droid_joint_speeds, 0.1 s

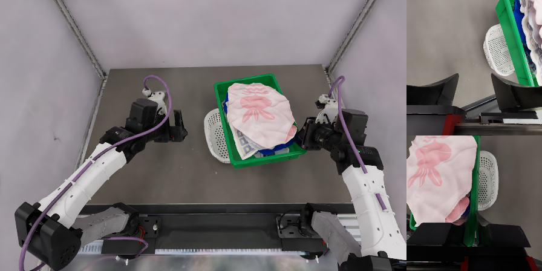R joints -8 50 45 -36 -23 2, 260 -271 184, 73 30 -61, 14 -95 -29, 13. L joints -26 66 54 -29 1 -21, 287 148 186, 66 -35 -66, -20 -94 29, 85. Camera -110 18 860, 49 3 -87, 0 -100 -4

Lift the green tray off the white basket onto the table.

[-0.41, 0.34, 0.55, -0.42, -0.44, -0.46, 1.00, -0.48, 0.65, 0.43, -0.30, -0.41, -0.70, 0.25]
